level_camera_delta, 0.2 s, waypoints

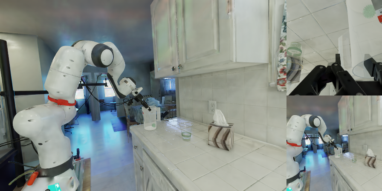R 42 197 989, 63 77 1, -1 0 100, 46. Camera 388, 0 7 100, 100 7 0

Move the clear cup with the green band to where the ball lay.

R489486499500500500501
